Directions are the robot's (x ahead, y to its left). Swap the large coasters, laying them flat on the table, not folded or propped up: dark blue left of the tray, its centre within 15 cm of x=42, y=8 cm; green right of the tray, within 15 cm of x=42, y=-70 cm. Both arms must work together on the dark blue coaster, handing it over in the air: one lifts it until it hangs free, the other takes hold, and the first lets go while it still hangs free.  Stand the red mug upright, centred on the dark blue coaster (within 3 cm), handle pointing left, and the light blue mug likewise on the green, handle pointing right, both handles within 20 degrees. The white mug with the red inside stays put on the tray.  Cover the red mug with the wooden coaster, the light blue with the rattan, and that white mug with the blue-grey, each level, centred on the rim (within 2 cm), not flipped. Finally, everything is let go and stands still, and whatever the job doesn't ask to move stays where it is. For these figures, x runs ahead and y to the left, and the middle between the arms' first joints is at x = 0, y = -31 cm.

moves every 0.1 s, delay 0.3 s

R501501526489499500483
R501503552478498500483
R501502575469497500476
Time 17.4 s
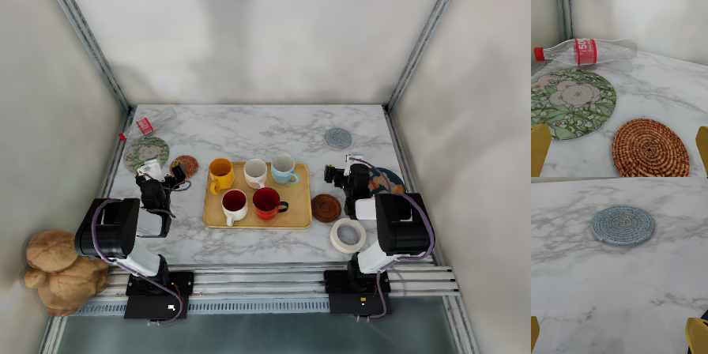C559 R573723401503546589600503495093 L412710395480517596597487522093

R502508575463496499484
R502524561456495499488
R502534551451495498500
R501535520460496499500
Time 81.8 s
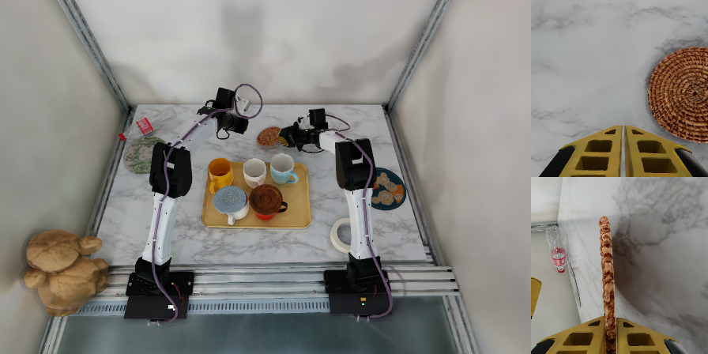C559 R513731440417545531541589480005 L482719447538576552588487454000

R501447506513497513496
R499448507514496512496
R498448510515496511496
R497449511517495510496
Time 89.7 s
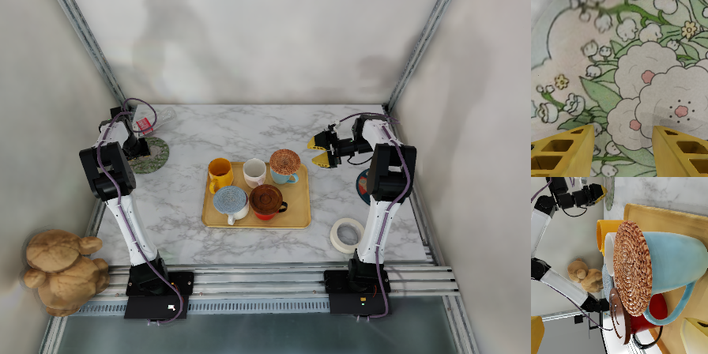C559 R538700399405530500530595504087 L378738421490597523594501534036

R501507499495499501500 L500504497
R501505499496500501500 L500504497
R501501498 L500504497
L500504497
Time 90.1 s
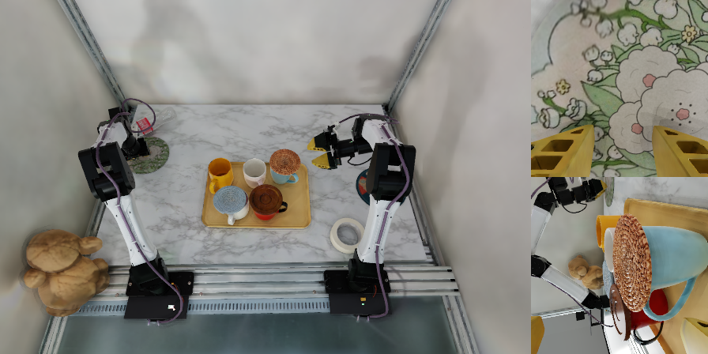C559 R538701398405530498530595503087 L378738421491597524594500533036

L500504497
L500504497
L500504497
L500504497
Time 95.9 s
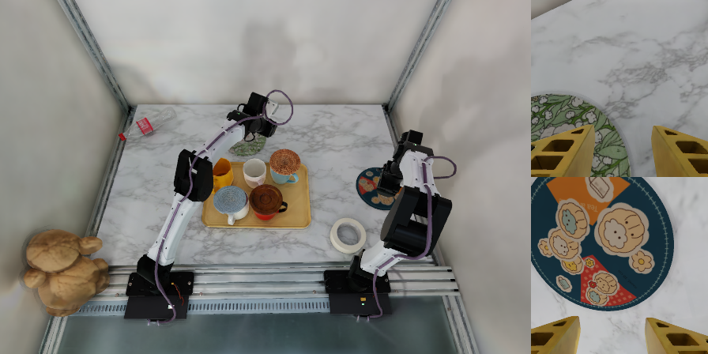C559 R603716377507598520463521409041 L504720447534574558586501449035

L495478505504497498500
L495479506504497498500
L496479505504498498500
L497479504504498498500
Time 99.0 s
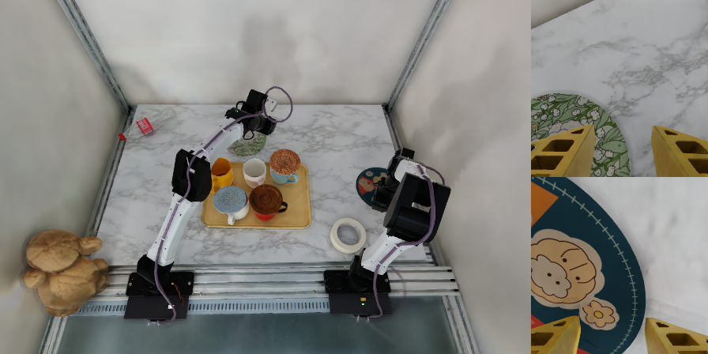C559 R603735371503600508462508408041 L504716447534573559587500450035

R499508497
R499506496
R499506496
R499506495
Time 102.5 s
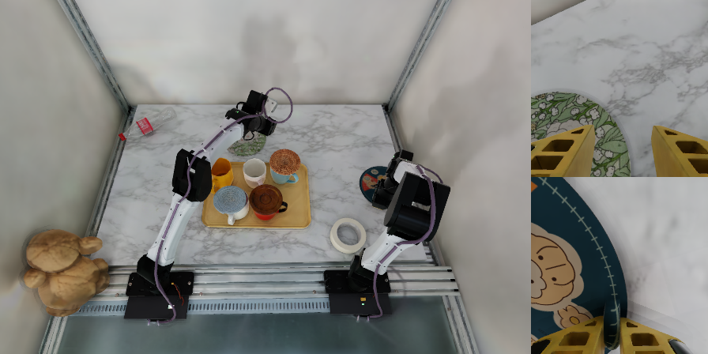C559 R603737370502600507462507408008 L503720446533575557587500450035

R504430509 L525416491520509490500
R503429508 L528418487521510490507
R501432504496499501492 L527426481520511491505
R493436501495494501492 L528432477518512492508
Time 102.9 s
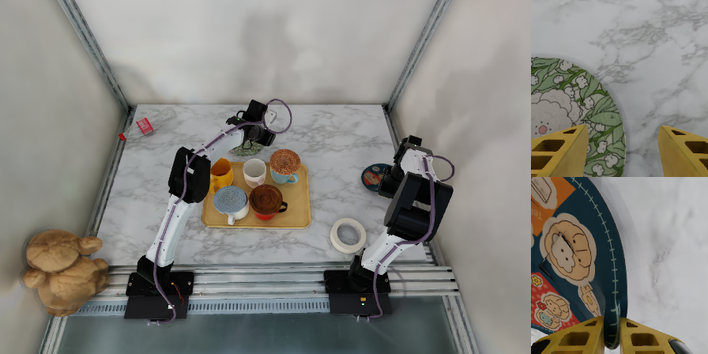C559 R606723377503599510461510408008 L503724439532578554585501448045

R485439499495489501492 L528431475519512491506
R469448494497478498492 L529432474519513490509
R455454492500468496492 L529434471519513490506
R447461490502462495492 L531434470520513489509
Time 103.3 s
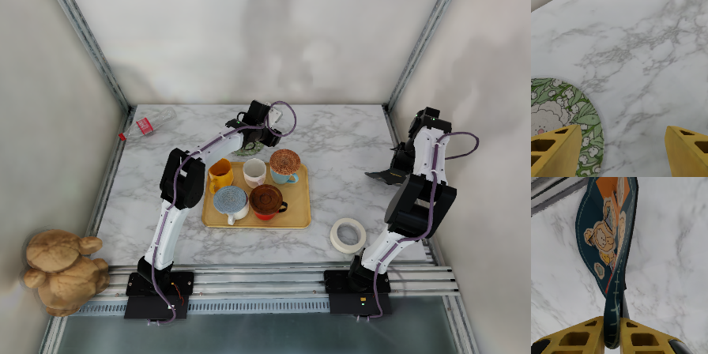C559 R609700384506599515462516409008 L508713433539571559581504441054

R449453490507460493492 L531436468519513489506
R452444493513459494492 L531442466519513488508
R451442495516458495492 L531446466519513487506
R450445496516458497492 L530450465518513487508
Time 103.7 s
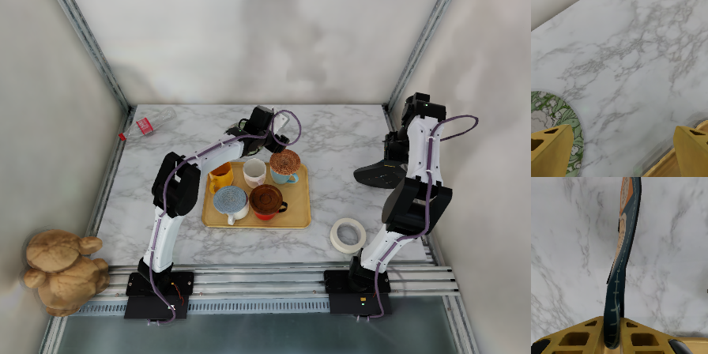C559 R597690386503599515488516402008 L514707424546565561575508434065

R449448496515458498492 L531451465518513486505
R463461495511469498492 L532450464518513485507
R478472493508480499492 L532449463518513484505
R490482491506488499492 L531448463518513484507
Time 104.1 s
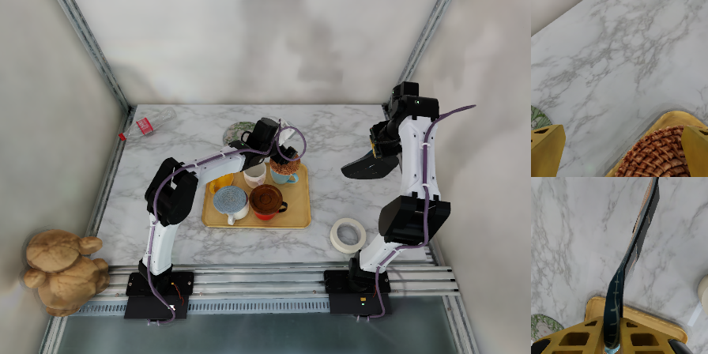C559 R583677386498596528525528407008 L521705413555558561569511428075

R493483492505492499492 L530447462518513484505
R494483493506494499492 L530447462518513483500
R495483493506495499492 L530448461517513483500
R495484494505496499492 L529449461517513482500
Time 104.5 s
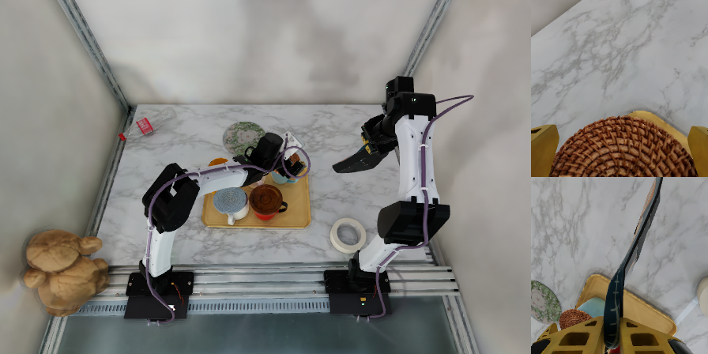C559 R577673387493595531541531414008 L528706402563550559562513422084

R496488497504497500492 L528450460516512482500
R497494500 L534451448518515480500
L540451436519518477500
R500502501 L532450450517515479500
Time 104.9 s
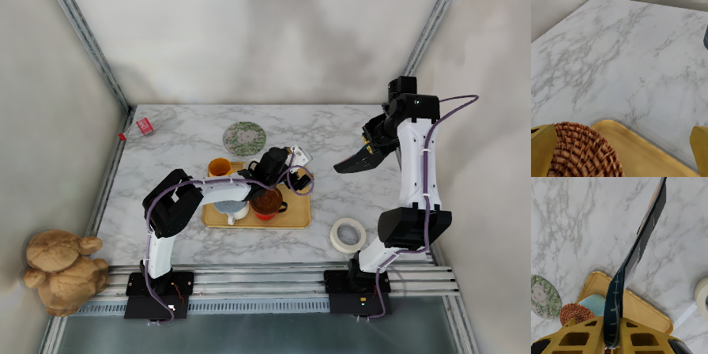C559 R576669385493594535544534417008 L536706391572542555555515418085

R500502502 L520451471514510483500
R500502502 L509455491510505486500
R500501501 L502463500508502489500
R500501501 L500468499506502491500
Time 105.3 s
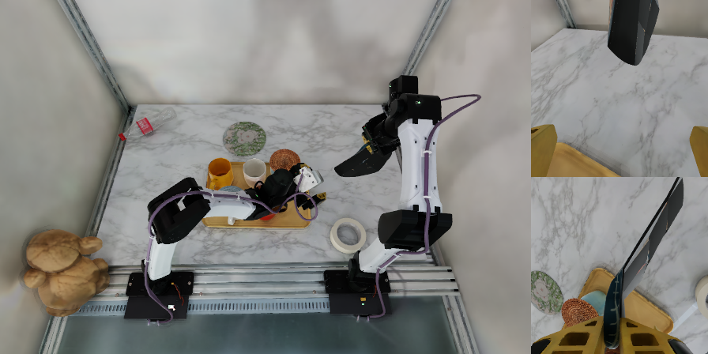C559 R575668384492593536545535418008 L546704374583529547544518412085

L500470499506502492500
R500501501 L499474498505502493500
R500501501 L499478498504501495500
L499481499503501496500
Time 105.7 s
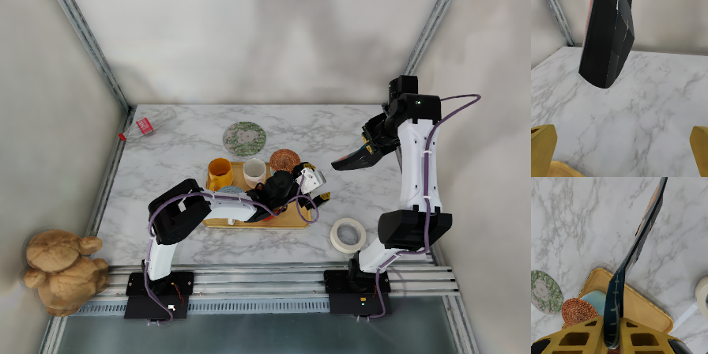C559 R575668384492593536546535418008 L548700373585522547543519412085

L499486500502500497500
L499494500
hold
L500504500
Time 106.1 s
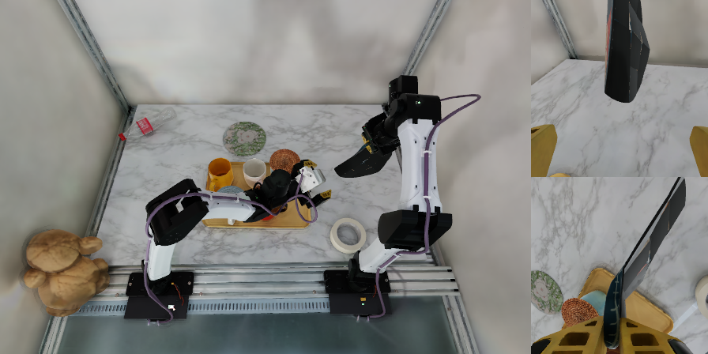C559 R575668384492593536546535418008 L548694373587516547543521412085

L500504500
L500504500
L500504500
L500504500
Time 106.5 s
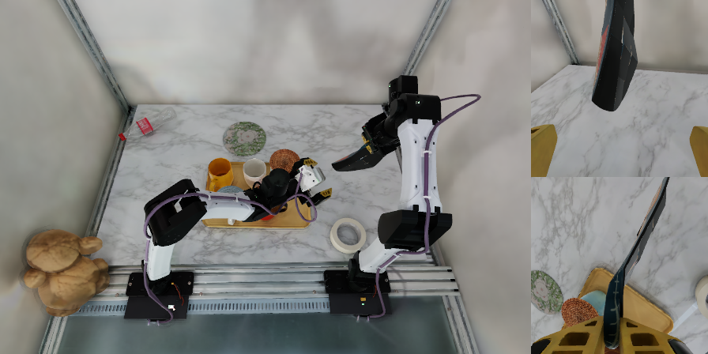C559 R575668384492593536546535418008 L548692373587514547543521412085

L500504500
L500504500
L500504500
L500504500
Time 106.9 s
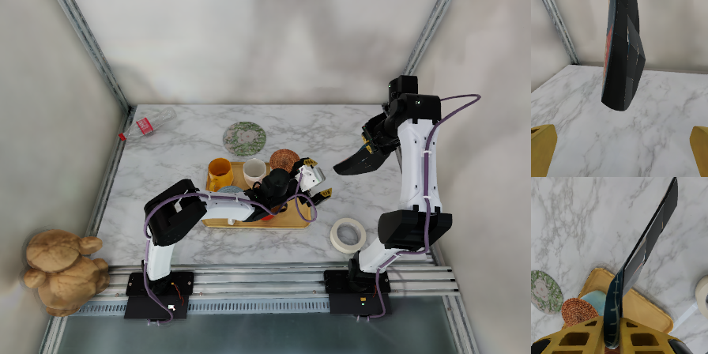C559 R575668384492593536546535418008 L548692373587514547543521412085

L500504500
L500504500
L500504500
L500504500
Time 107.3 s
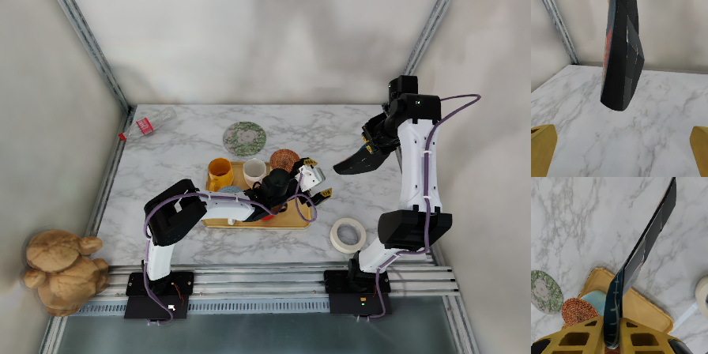C559 R575668384492593536546535418008 L548692373587514547543521412085

L500503500
L511505506
L522507512
L532508517
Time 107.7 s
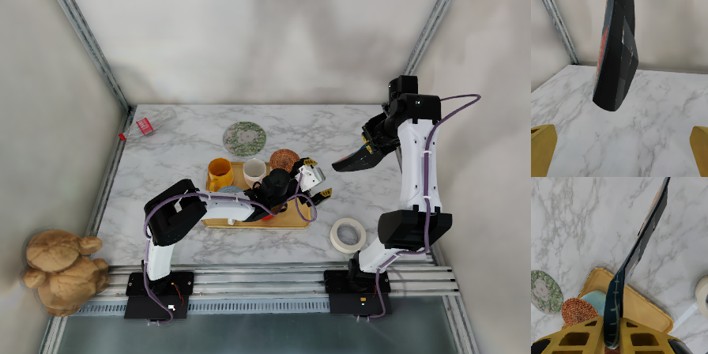C559 R575668384492593536546535418008 L548692373587514547543521412085

L538510520
L538513519
L538513519
L527511513
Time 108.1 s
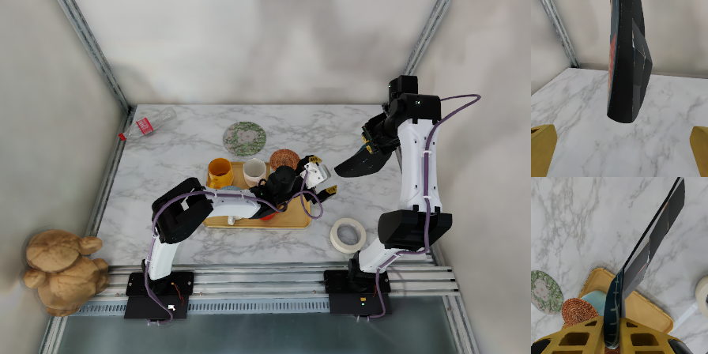C559 R575668384492593536545535418008 L553692376587514547544521412085

L516510507
L507509503498500502460
L506506503499500501460
L507505503499500501460
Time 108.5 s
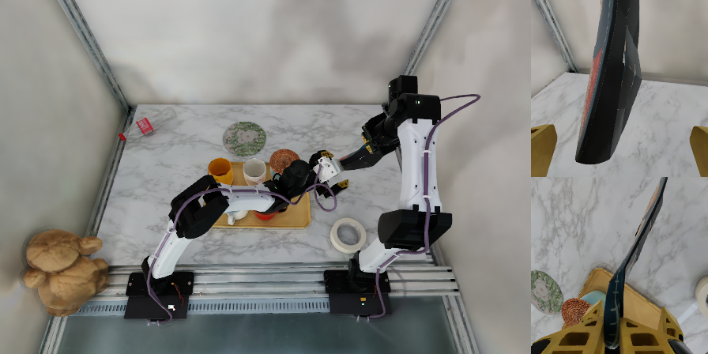C559 R575669384492593535545535418008 L562694381587514547544521413085

L507504502499500501460
L506504502499500500463
L503506501499500501484
L501505501499500501492
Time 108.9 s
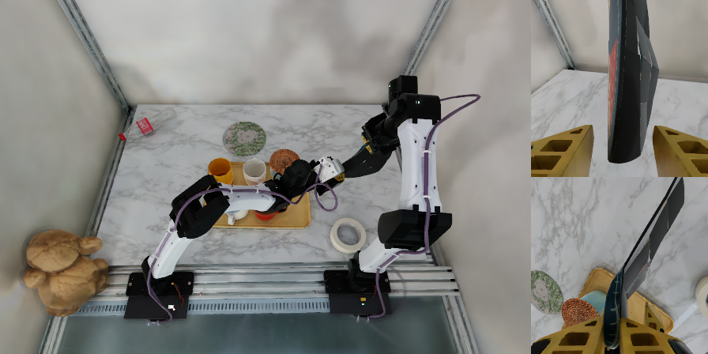C559 R575669384492593535545535418008 L563695381587515547543521412026

L501503500499500500492
L500503500499500500492
L500503500
L500502500
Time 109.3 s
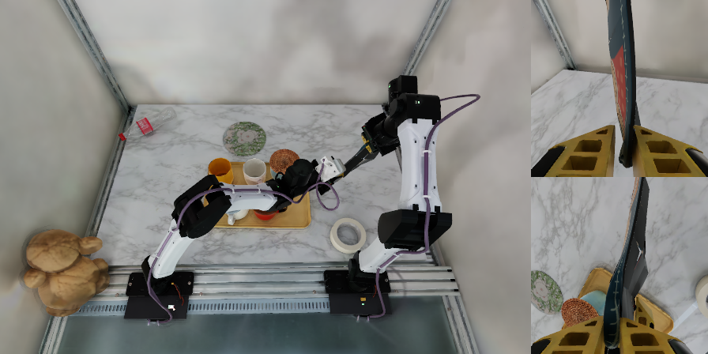C559 R575669384492593535545535418008 L563695382587515547543521412009

L500502500
hold
hold
hold
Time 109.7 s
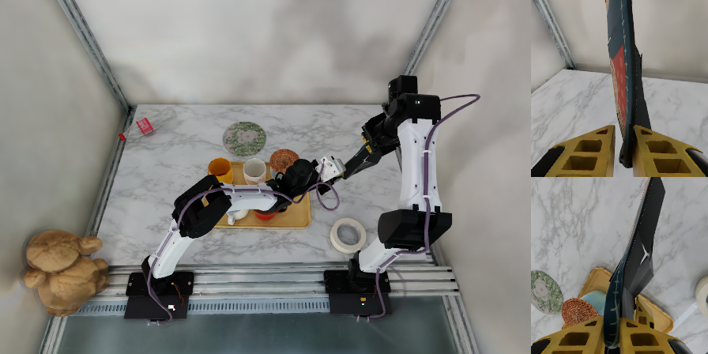C559 R575669384492593535545535418008 L564696382587515547543521412009

L500500500506501504492
L500499500513502508492
L500498500518504511492
L500497500522504513492
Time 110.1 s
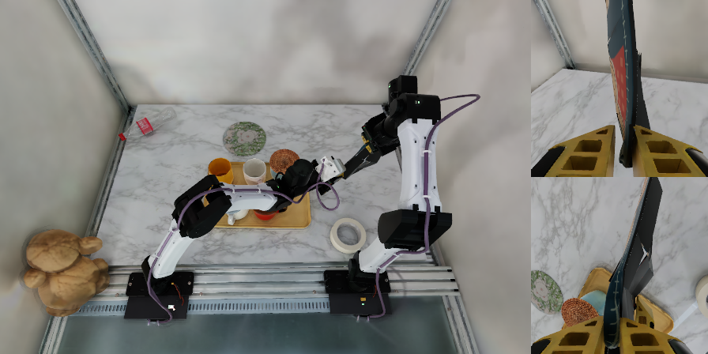C559 R575669384492593535545535418008 L564696382587516547543520412009

L499496500523504514492
L499495499524504515492
L499494500525505515492
L499493499525505516492
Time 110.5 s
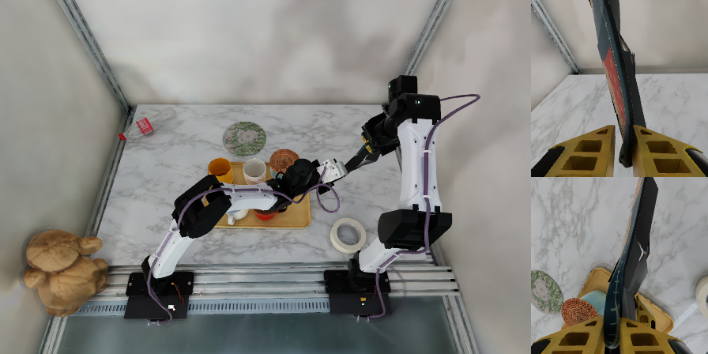C559 R575669384492593535545535418008 L564696382587516547539535415009

R501500500500500499517 L498491499525505515492
R501500500500500499517 L498490499525505515492
R501500500500500500539 L498489499522504513492
R501500500500500500526 L499482499520504510492
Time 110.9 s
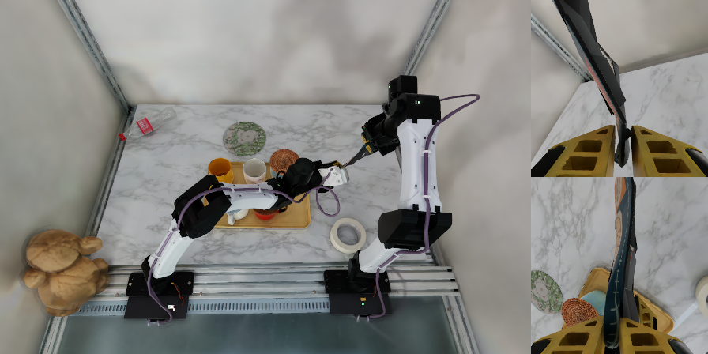C559 R575669384492593535545535418009 L564696382587518547530557423009

R515500498500500499513 L499476500518503507492
R530500496 L500472500517503505492
R543500495 L500470500516503504492
R547500493 L500468500516504504492
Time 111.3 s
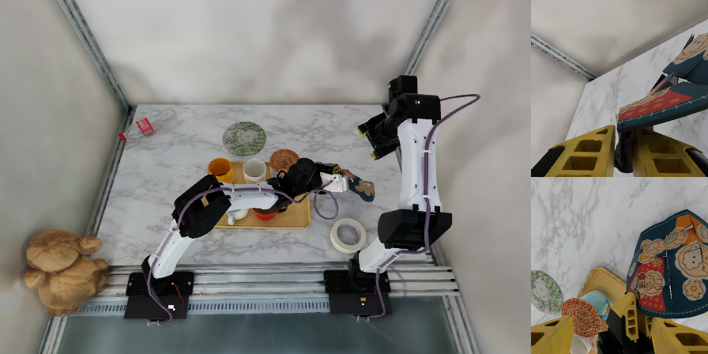C559 R575669384492593535545535418049 L563699382585524546516571432009

R544500493499495500500 L500467499516504504492
R541501492499493501500 L499466499516504504492
R525502492498493501500 L498458498517505505492
R508503492497493502500 L496450497519506507492
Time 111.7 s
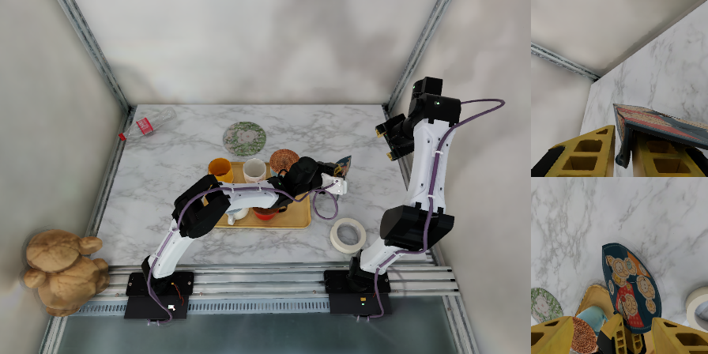C559 R589668384495593537541536416049 L563700382584527546508579439009

R496502493497493502500 L494441497520507509492
R494501493497494502500 L493433496521507510492
R495502494497496502500 L491427494521508509492
R496502494497497502500 L490427493521508509492
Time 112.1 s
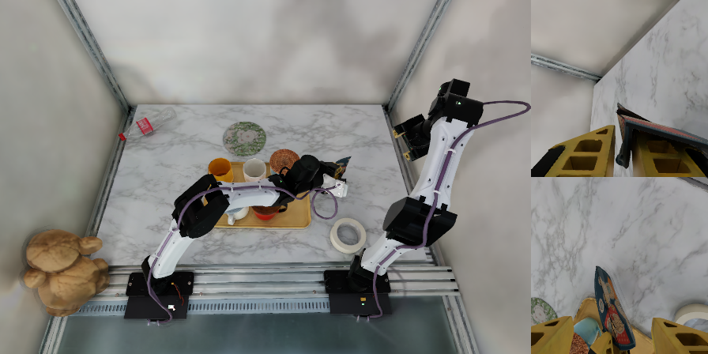C559 R599668384496592538543536417049 L564700382583532545496585447009

R497502495497498502500 L490440494517506506492
R498502496 L491454495512504503492
R499501498 L492464495509503501492
L493466496507502499492
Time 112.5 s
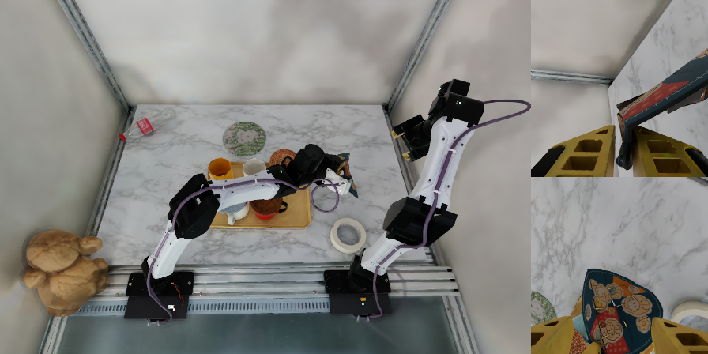C559 R598668383494593537545536418049 L563689382582536545482590460009

L494462497507501496492
L495459497507501495492
L496460497506501494492
L497465498505501494492
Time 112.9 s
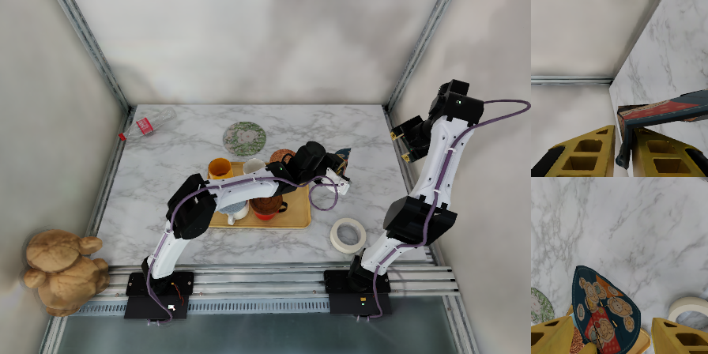C559 R598668382492593535546535418049 L562689382581540544475590464009

L499478499503500496492
L501493500
L502503500
L502506500
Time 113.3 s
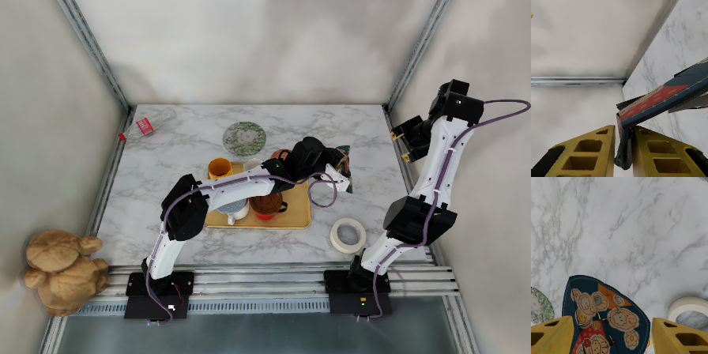C559 R598668382492593535546535418049 L561680381582534545479593469009

L502506500
L502506500
L502505500
L502505500
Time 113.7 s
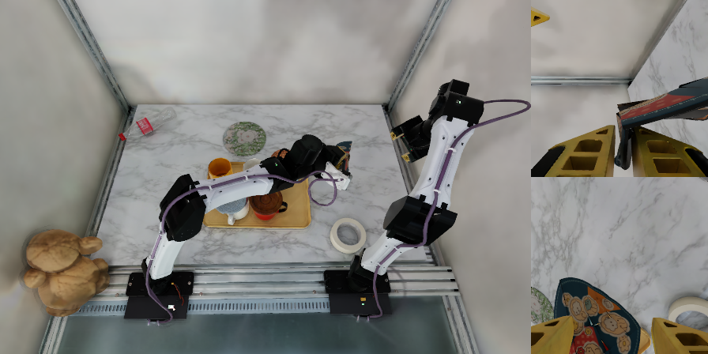C559 R598668382492593535546535418049 L561678381583533546480593470009

L502505500
L502505500
L502505500
L501505500
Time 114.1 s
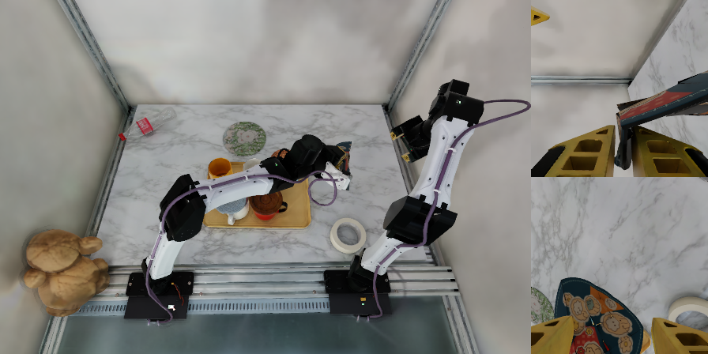C559 R598668382492593535546535418049 L561678381583533546480593470009

L501506500
L501506500
L501507500
L501507500
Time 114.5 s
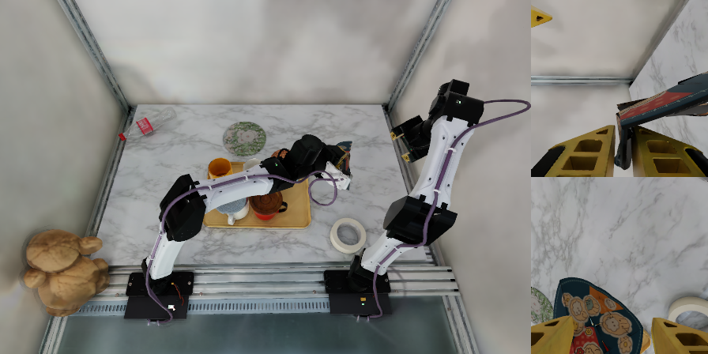C559 R598668382492593535546535418049 L561677381583532546480593470009

L500507500
R476511513502490495500 L489487494502502505492
R452521526503481490500 L477467488505503508492
R432530537505473486500 L466447482507504511492
R431525543511472482500 L457423477509505511492
R438519547516474481500 L452402483508500509492
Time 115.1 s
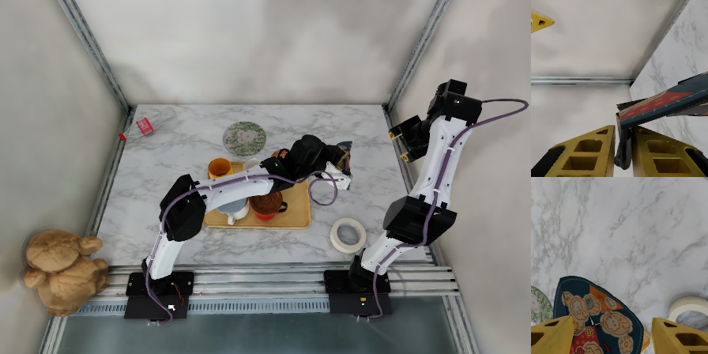C559 R594671383491594533550533420049 L561678381583533546479593471009

R440517550519475481500 L449400489505495510492
R439518552520474483505 L433434503499489512492
R437525555519472483505 L417473513493485516492
R436531557518471484500 L405508522488483519492
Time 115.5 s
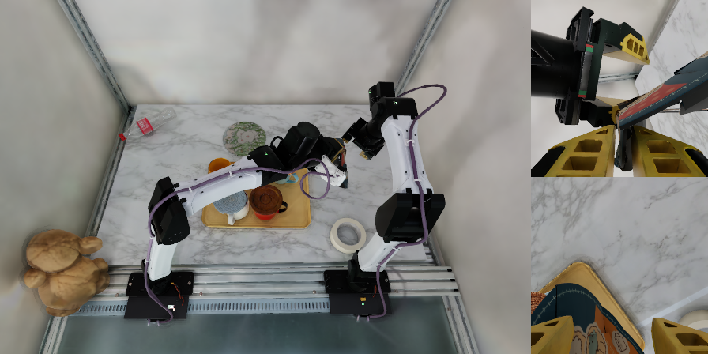C559 R568682393491595531578526443049 L553660378581537546470593478009

R434532557519471485500 L399513532487480518492
R431530556522470487500 L397508531488480515492
R429527556523469489500 L400504524488481513492
R427525556525469491500 L402502518488482511492
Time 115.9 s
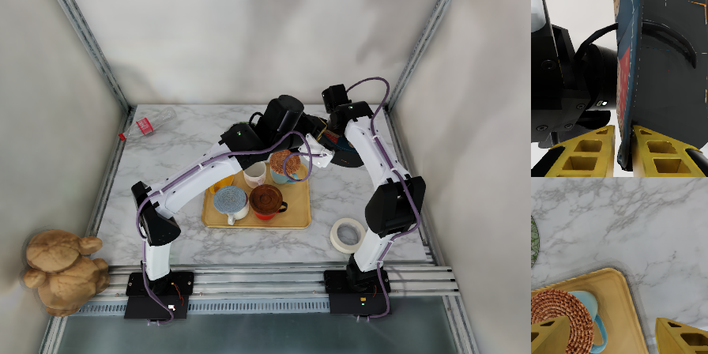C559 R545691406492591541594521473054 L536646382572544554465590473009

R425524557525468493500 L403502517488483510492
R423520558527468496500 L404498516488483509492
R419513559529467498500 L405493514488484507492
R415509559529466501500 L409490511489485506492
